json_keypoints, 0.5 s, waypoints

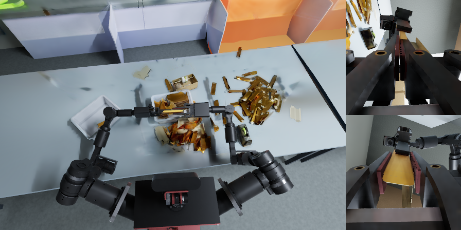R 477 -28 267, -1 100 2, -94 0 -34, 26. L 477 10 264, -1 -100 -1, -13 -1 99, 1. Camera -120 15 1313, 48 -2 -88, -5 -100 0
{"right": {"points": [477.8, -147.9, 265.0, 498.4, -27.9, 275.2, 455.2, -28.0, 259.7]}, "left": {"points": [477.6, 129.9, 265.3, 475.5, 9.9, 274.6, 478.3, 10.0, 254.2]}}

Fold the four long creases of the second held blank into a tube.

{"right": {"points": [477.2, -149.0, 267.3, 502.6, -29.1, 284.1, 449.4, -29.0, 255.8]}, "left": {"points": [477.4, 130.6, 262.7, 475.6, 10.5, 271.0, 478.2, 10.7, 251.2]}}
